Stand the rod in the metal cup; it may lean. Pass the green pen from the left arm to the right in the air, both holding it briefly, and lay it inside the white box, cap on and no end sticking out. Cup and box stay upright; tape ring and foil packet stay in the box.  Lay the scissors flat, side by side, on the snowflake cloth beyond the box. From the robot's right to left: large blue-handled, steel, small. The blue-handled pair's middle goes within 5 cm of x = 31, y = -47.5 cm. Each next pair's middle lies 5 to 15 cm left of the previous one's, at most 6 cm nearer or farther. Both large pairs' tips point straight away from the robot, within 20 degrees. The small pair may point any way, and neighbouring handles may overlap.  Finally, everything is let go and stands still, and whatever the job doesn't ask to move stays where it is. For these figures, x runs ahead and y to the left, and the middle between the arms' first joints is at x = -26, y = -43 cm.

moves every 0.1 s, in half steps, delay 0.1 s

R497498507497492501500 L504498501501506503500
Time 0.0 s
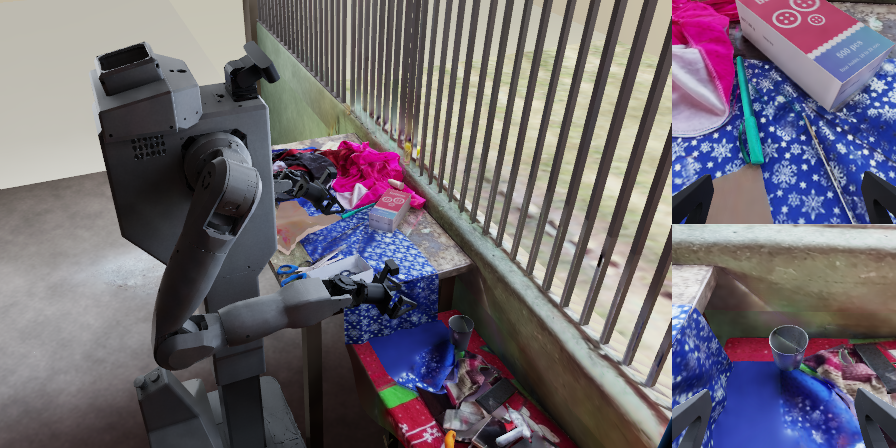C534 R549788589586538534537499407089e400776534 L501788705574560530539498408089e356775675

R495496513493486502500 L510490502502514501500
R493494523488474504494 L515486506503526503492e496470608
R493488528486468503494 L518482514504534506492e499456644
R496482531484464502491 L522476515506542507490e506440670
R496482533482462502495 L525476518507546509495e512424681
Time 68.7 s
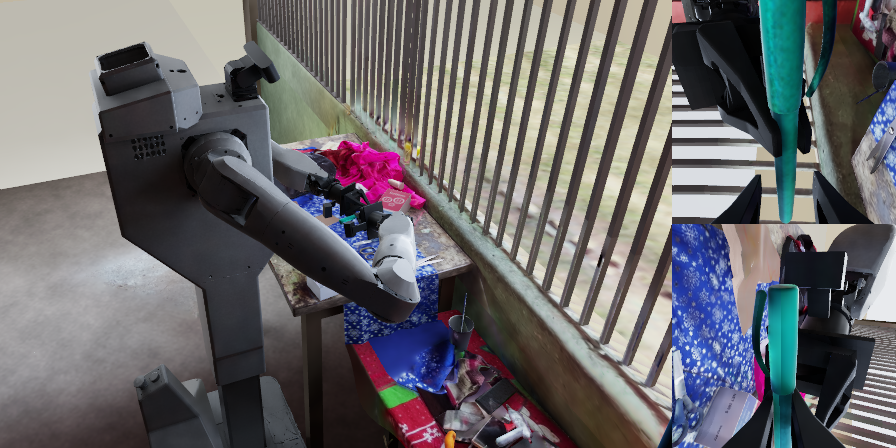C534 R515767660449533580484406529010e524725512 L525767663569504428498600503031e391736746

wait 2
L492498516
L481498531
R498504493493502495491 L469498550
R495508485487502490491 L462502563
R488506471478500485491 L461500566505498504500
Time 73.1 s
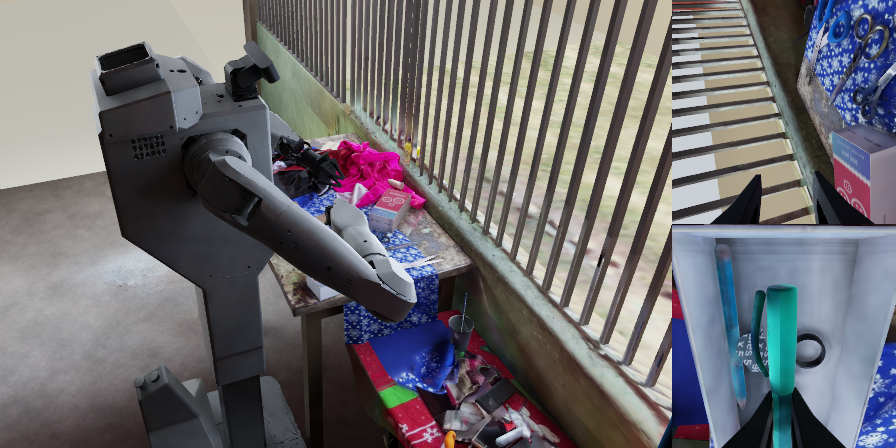C534 R501800626500600501450499587010e523733519 L505762698577534445477594526031e368697756

R496522500
R497516501
R496516500e486520499
R496518499e484522496
R491522496
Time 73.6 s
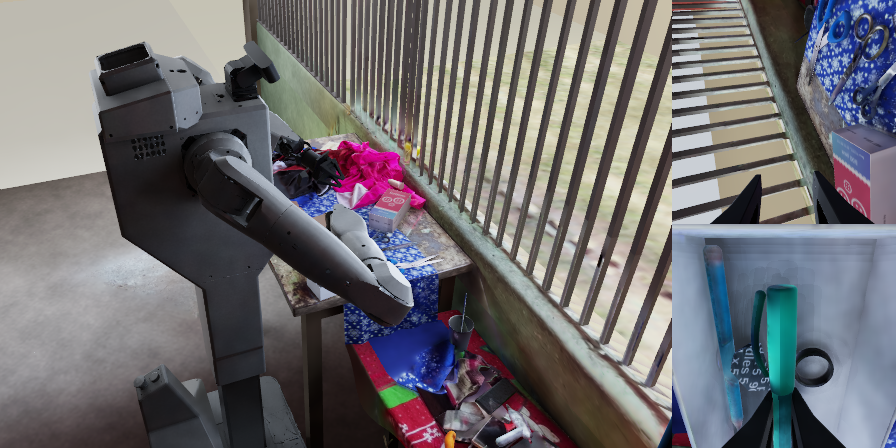C534 R501804626500600502450498587010e522736519 L505762698577534445477594526031e368697756

R494518498
R498510499500500500514
R497506501500500500511
R496504499499500502509
R494504498
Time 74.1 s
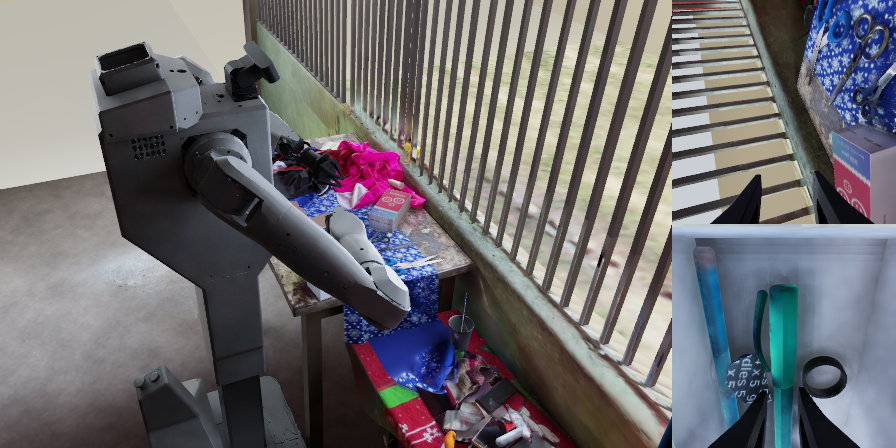C534 R501806626500600501450499587020e520737519 L505762698577534445477594526031e368697756

R496504499
R496502499
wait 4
R499482497
R501462498
R505428498
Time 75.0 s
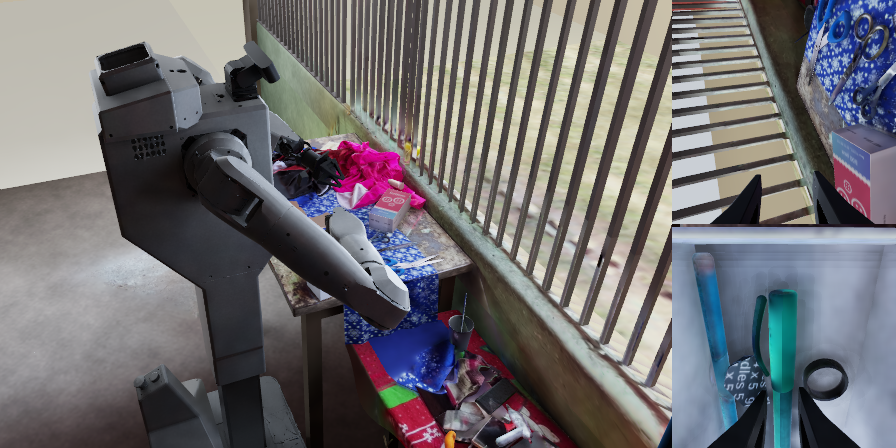C534 R499805625498600500450499586020e521736519 L505762698577534445477594526031e368697756

R514402501
R529392507
R536398512
R532422513
R528440511e536442512
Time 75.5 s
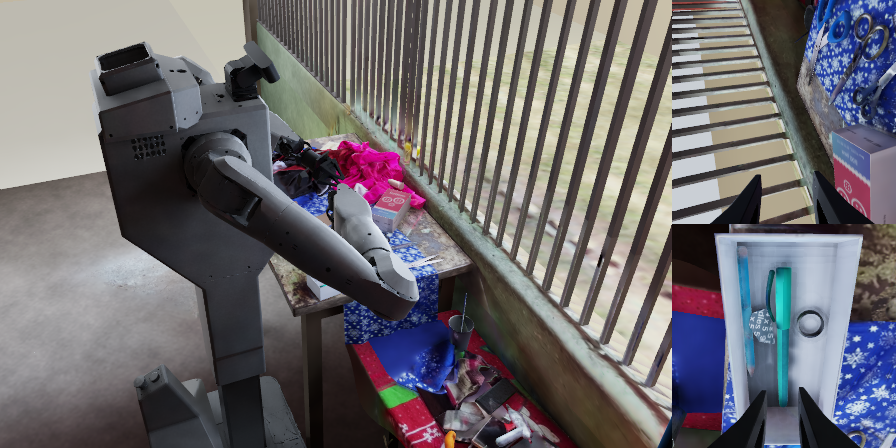C534 R503785626498600501450498587020e525730520 L505762698577534445477594526031e368697756

R515468506e528454507
R510482502e517468505
R510486502
R504492501
R503494499
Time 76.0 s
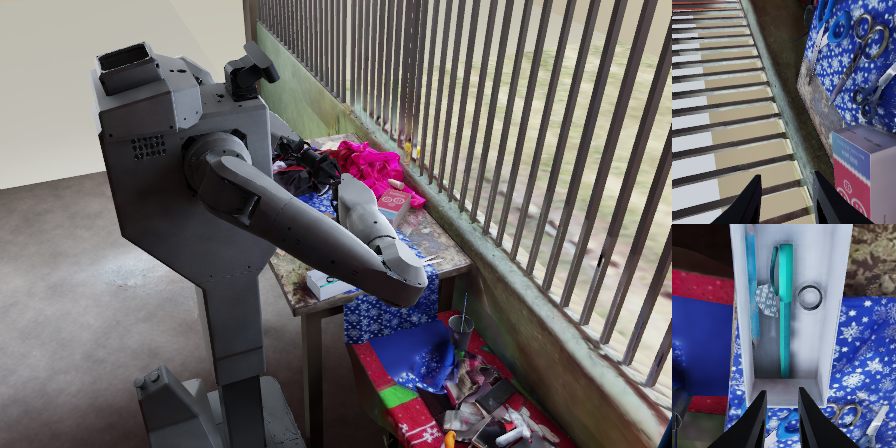C534 R505780628499600501450499587020e530723521 L505762698577534445477594526031e368697756

R503496499
R503496499
hold
hold
hold
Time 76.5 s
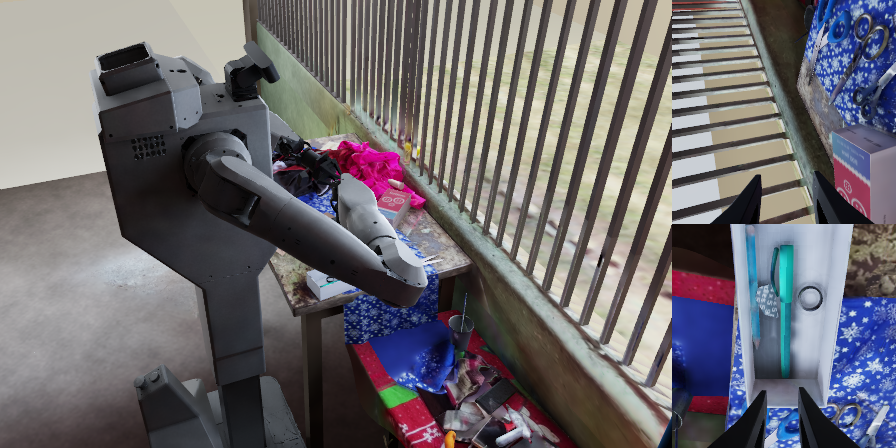C534 R505780627499600501450499587020e529723521 L505762698577534445477594526031e368697756

hold
hold
hold
hold
hold
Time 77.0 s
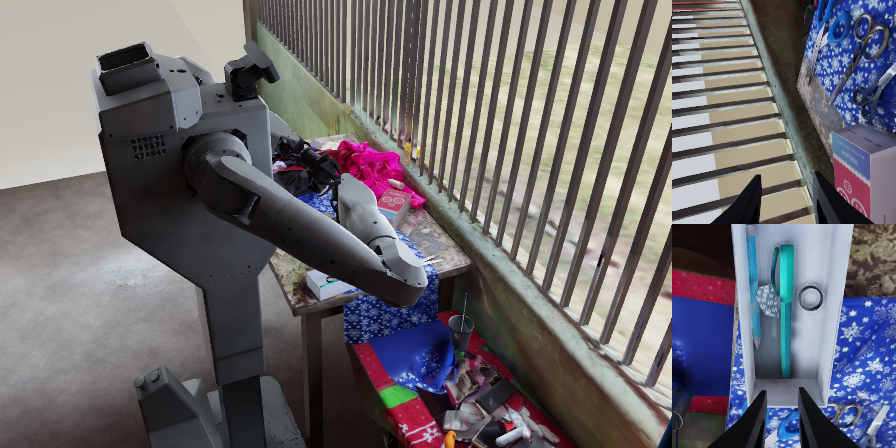C534 R505780627500600501450499587020e529723521 L505762698577534445477594526031e368697756

hold
hold
hold
hold
hold
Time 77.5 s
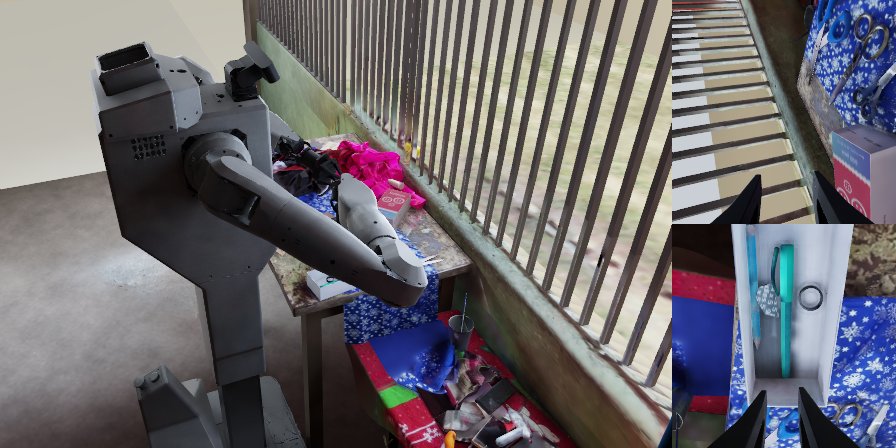C534 R506780627500600501450499587020e530723521 L505762698577534445477594526031e368697756

done
